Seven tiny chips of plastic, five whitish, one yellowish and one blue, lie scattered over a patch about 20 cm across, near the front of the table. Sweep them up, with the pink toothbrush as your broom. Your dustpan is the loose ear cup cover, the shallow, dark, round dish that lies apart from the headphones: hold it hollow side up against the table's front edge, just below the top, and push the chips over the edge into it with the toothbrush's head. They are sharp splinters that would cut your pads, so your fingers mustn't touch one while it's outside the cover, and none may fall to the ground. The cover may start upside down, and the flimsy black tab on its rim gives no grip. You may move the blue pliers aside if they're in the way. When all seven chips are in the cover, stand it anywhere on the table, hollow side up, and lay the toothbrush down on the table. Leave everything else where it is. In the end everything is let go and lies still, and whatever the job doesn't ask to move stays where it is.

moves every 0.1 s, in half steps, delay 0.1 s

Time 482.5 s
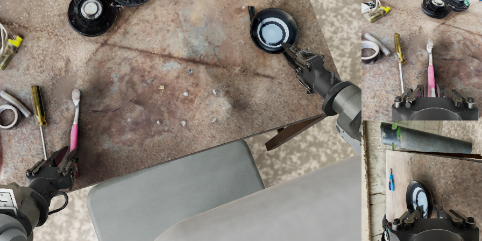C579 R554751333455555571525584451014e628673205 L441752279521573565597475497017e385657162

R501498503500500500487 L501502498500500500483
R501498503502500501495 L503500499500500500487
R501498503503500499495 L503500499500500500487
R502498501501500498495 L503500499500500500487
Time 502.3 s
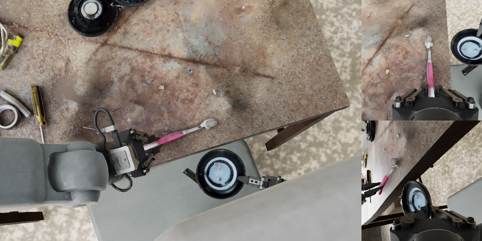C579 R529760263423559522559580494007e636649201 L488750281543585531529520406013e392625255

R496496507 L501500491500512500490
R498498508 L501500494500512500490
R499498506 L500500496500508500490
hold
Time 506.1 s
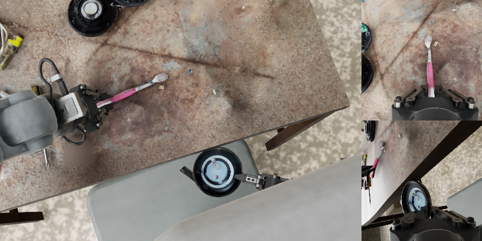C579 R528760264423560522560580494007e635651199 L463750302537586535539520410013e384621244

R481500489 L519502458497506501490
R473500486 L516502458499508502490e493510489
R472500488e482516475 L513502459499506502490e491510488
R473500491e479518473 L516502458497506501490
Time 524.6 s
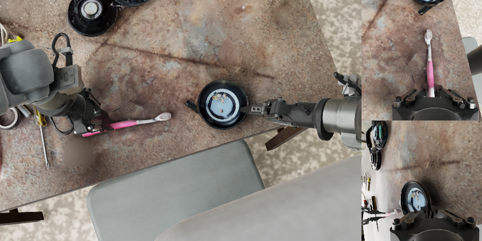C579 R530748298426564519564576490006e645645237 L462752289540591488514482403013e397613259

R499506502
R501506503
R501504503
hold
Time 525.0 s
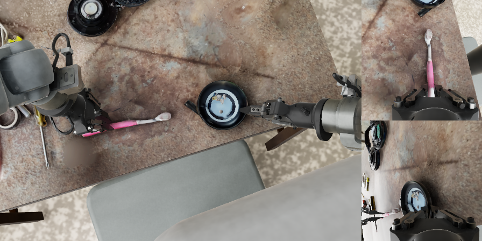C579 R530750298426564519564576490006e645646238 L462752289540591488514482403013e397613259

hold
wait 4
R499498502498500499514 L500500500500500500514
R500498500498500499511 L500500500500500500513
R500496500500500500509 L500500500500500500511
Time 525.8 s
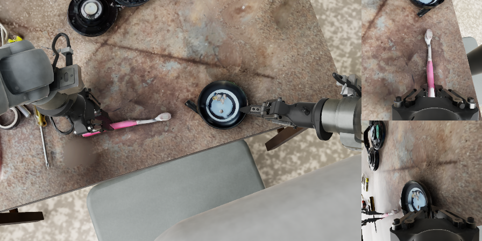C579 R530750298426565519564576490015e645646238 L462752289540591488514482403023e397613259

hold
R507492497 L500490500
R512486496 L500480500
R519482495 L500460500
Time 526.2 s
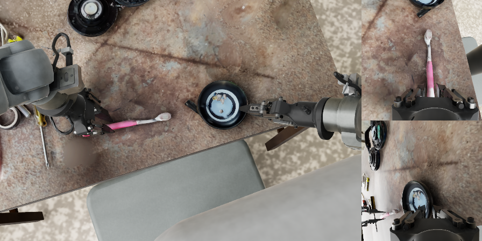C579 R531748298426565519564576490016e645645236 L462750289540591488513482403025e397611258

R523482493 L500448500
R523482493 L498434503501498498515
R522484495 L495430504501498498515e479466461
R516488496e503474495 L495442504500500500510e481476465
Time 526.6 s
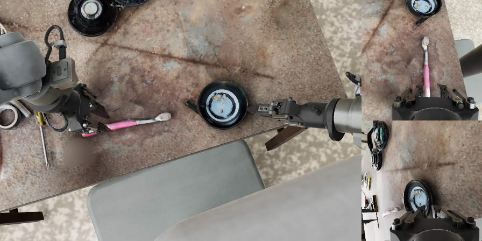C579 R535745297426564519564576490016e645642230 L461739289540591488514481403037e395605254

R516482496500502500512e503468495 L498452503500500500512
R518476490498500499512 L498454503500500500510
R516472493500500500521 L498470503503500499508
R515476498501502498514 L501488503
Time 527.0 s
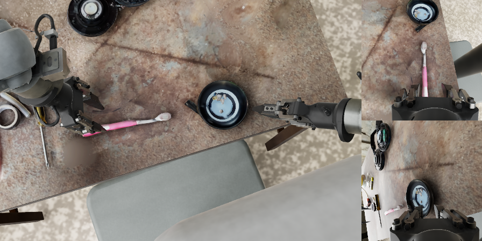C579 R538740296426564519564576490031e645637227 L460730290540591489514482403049e393601249

R513480498501502498509e501468498
R508488498e503466514
R504494493498498499511
R503492495498498499511
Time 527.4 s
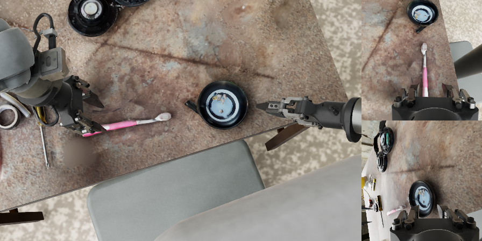C579 R540737296426565520564576490043e645633226 L460730290540591489514482403049e393600249

R504488498500500500507
R505490499e500478507
R505490499e502474513
R505492496
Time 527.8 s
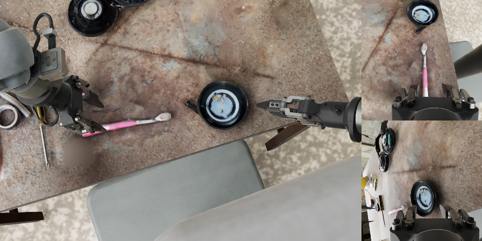C579 R540735296426565520564576490050e645630226 L460730290540591489514482403049e393600249

R502496497
hold
Re502492508
Re502492508
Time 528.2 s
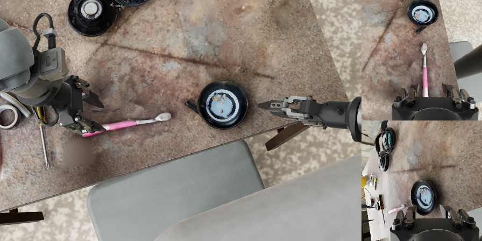C579 R541735296426564520564576490050e646629226 L460730290540591489514482403049e393600249

hold
hold
hold
hold
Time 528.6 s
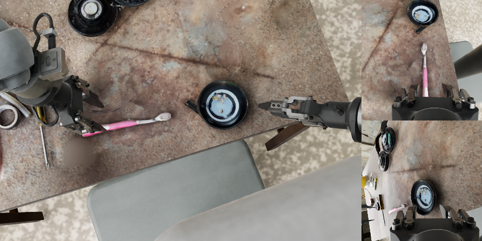C579 R541735295426565520564576490050e646628227 L460730290540591489514482403049e393600249

hold
hold
hold
hold
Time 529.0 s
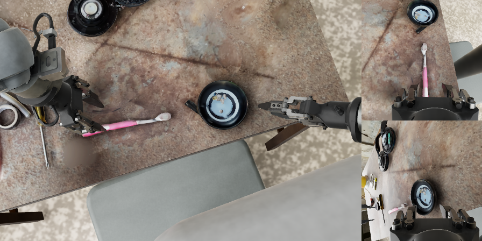C579 R541735295426565520564576490050e646628227 L460730290540591489514482403049e393600249

hold
hold
hold
hold
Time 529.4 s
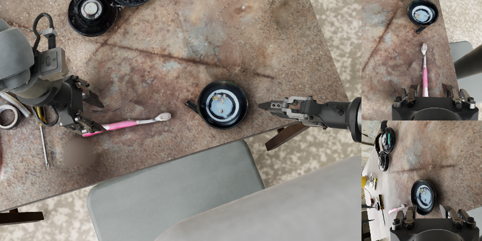C579 R541735295426565520564576490050e646628227 L460730290540591489514482403049e393600249

hold
hold
hold
hold
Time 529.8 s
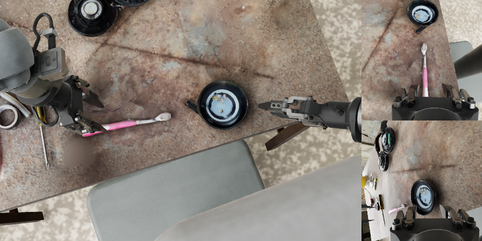C579 R541735295426565520564576490050e646628227 L460730290540591489514482403049e393600249

done
